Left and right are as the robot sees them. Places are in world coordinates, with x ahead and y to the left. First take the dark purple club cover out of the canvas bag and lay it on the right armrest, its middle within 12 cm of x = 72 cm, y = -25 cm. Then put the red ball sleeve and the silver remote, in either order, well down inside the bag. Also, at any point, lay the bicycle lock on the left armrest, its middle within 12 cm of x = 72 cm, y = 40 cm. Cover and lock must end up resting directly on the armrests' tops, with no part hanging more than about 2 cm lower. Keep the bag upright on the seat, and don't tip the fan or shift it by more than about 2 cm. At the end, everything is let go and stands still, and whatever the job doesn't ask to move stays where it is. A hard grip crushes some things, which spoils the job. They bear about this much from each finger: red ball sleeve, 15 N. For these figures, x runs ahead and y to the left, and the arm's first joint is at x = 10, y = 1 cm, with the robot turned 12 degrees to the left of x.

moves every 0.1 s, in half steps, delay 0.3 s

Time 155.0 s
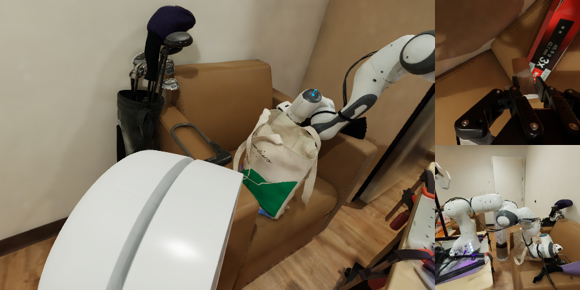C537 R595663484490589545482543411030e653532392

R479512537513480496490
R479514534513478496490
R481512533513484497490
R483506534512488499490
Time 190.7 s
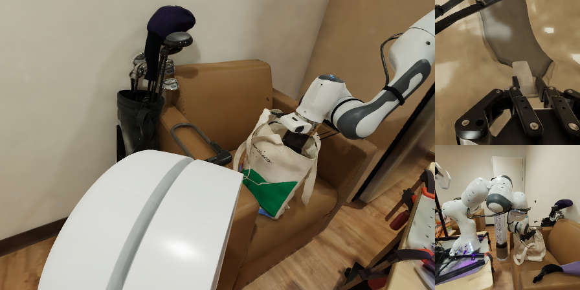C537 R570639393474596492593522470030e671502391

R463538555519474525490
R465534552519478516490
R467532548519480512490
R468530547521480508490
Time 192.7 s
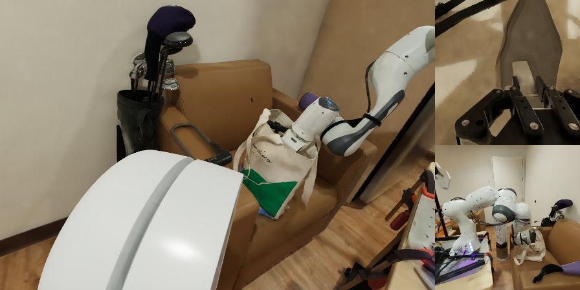C537 R565654406463593508593536511030e663516393

R497496501
R502496501
R503496499
R504496497
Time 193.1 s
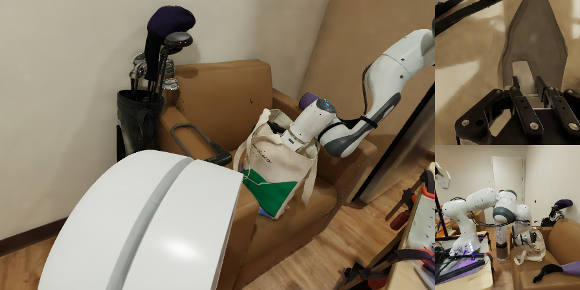C537 R563656407462592508592537511030e662518393

R504496497
R504498497
R504498497
R504498497
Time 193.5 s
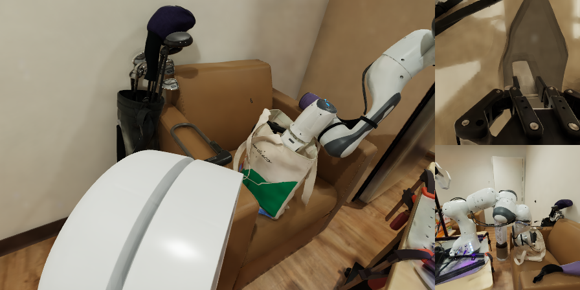C537 R563655407461592508592538511030e662518393

R503498499
R503498499
R503498499
R503498499
R503498499
R503498499
R503498499
R503498499501500498514
R503496499501500498509
R503496499501500498509
R504498502
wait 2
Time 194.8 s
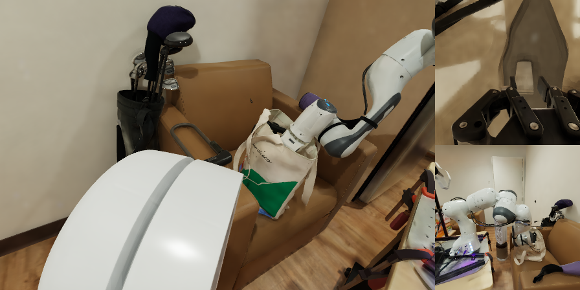C537 R563655407461592507592538511038e662518393

hold
hold
hold
hold
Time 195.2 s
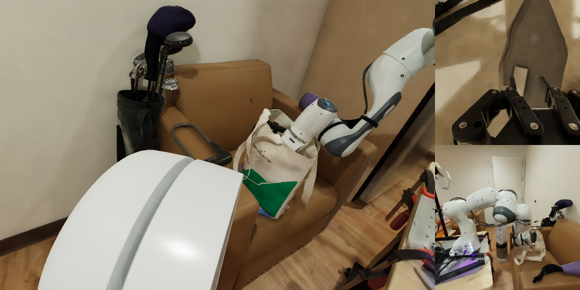C537 R563655407461592508592538512038e662518393

hold
R500488491491506504500
R499476479481512511500
R498462468472518511500
R496452460467522513500
R495446457468528506500
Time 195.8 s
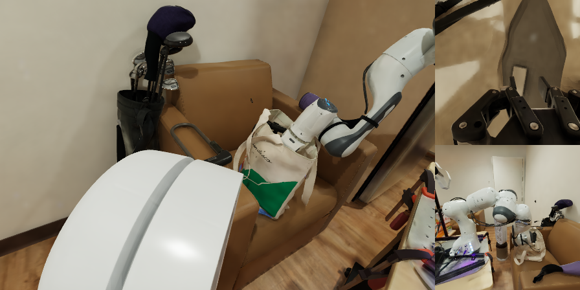C537 R564655407462592507592538509038e663517393

R496444455470530501500
R502444461474534489500
R509446469477536479500
R517438484479534476500
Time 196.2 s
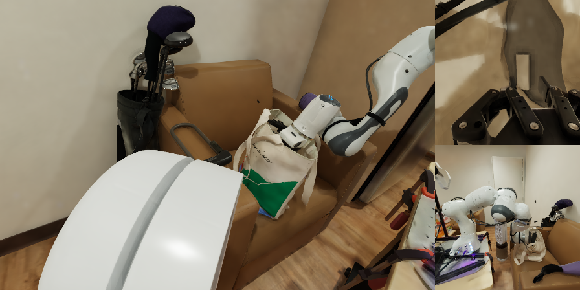C537 R564650402460592499591540490038e665514393

R524430496481528475500
R530426508487520482500
R532424516489514486500
R532424521493504492500
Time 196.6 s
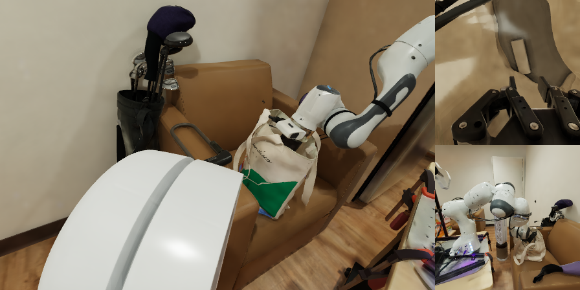C537 R564644397468594494591529470038e667507392

R531424522494498495500
R528420525496494498500
R525418526498492499500
R524416528501490503500
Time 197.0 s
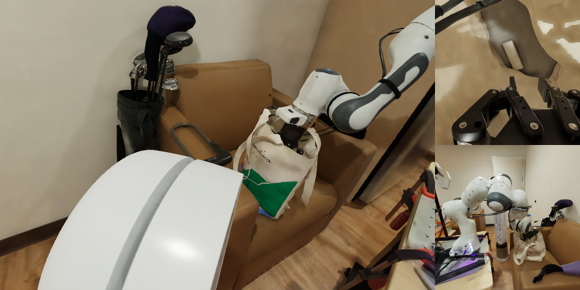C537 R569634399475597491590519460038e671499390

R523416530501488503500
R525408535503486504500
R527402540504486504500
R537386552507486508500
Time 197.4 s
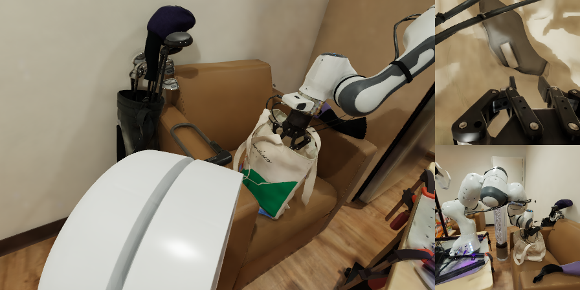C537 R573623402477597490590517461038e678492387

R545374563509488509500
R557376582513494511510
R567382598513502511510
R565418602513510511507
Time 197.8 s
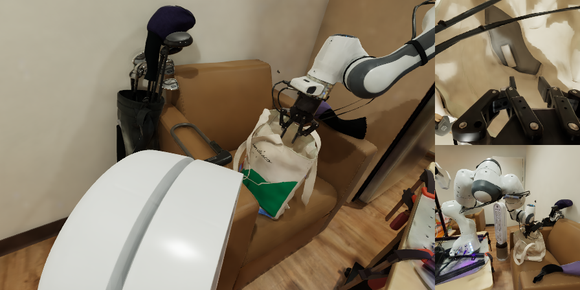C537 R577611407477597491592518465038e686486383

R557450600511516510500
R547474597509518509500
R523480574508514511500
R514496583510518512500
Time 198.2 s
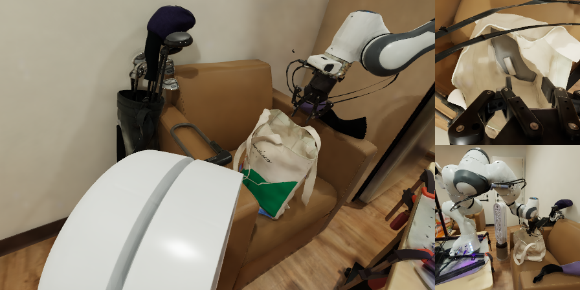C537 R588597420475597497590523462048e696479376

R513510591510522512500
R515520599511526510500
R513534603513528511500
R507544602513528511500
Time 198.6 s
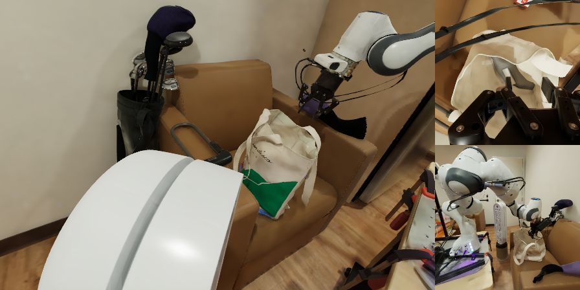C537 R596598427474597500586523455048e700479374

R495534582511520510500
R490542578509520509500
R487552579508522511500
R485542571508518511500
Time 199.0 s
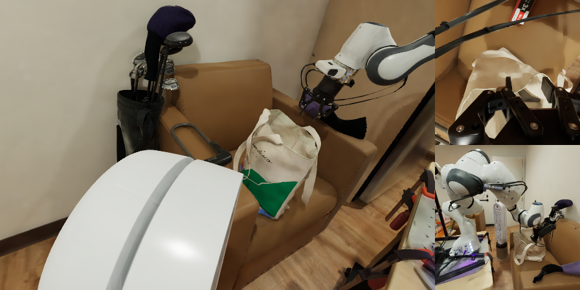C537 R602606436474596506579525444048e698481376

R484556568508516511500
R484566568507518513500
R484570568508518511500
R480580566507518513500
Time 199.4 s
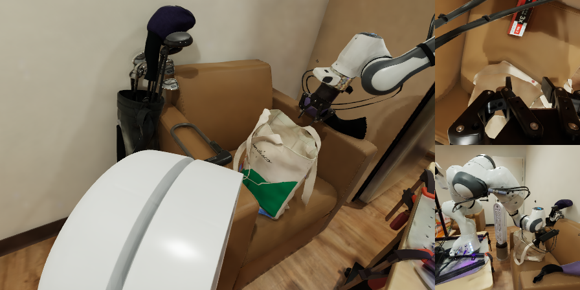C537 R604613442475596510574526437048e695484380

R479588564508518511500
R478594563506518510500
R476572553506512510500e479580534
R473570549506510510500
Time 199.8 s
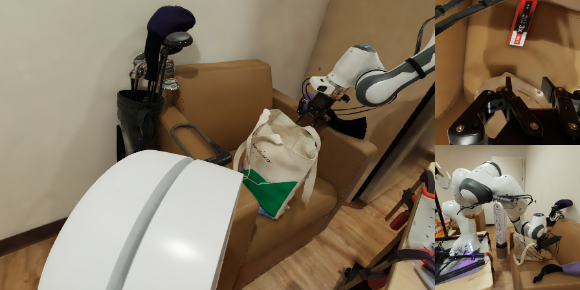C537 R606623447476596514567527431048e692490384

R474568547506510510500
R478568545506510510500
R478564540506508510500
R475556537506506510500
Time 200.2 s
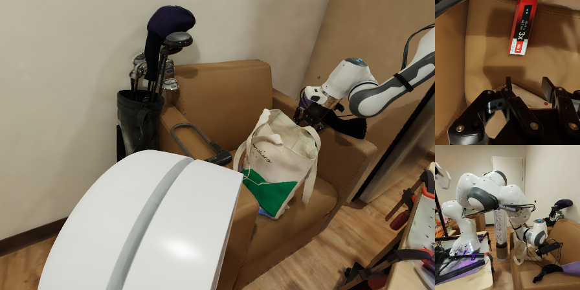C537 R606634450477596517562528427048e688498388

R477550533506504510500
R476542530504502509500
R477538529504502509500
R478534527504502509500
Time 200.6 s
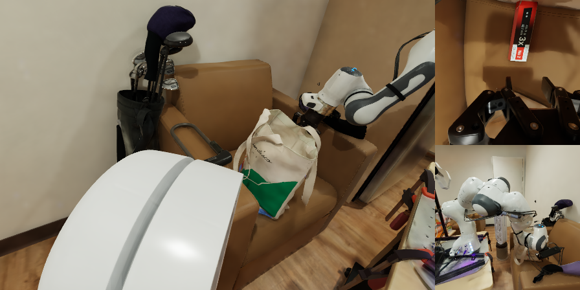C537 R606641453477596518558529424048e686504390

R479534525505502507500
R479534523505502507500
R479532523505500507500
R478526522505500507500
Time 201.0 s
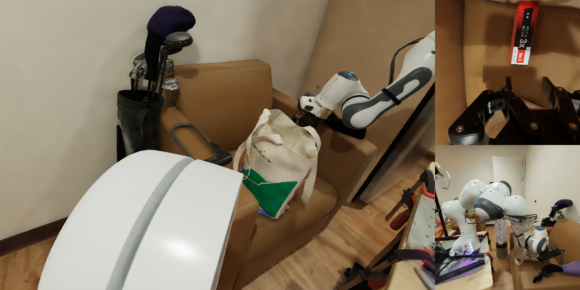C537 R606645454477596519557529423048e685507391

R479520521505500507500
R479516519504498509500
R480514517504498509500
R480514517504498509500
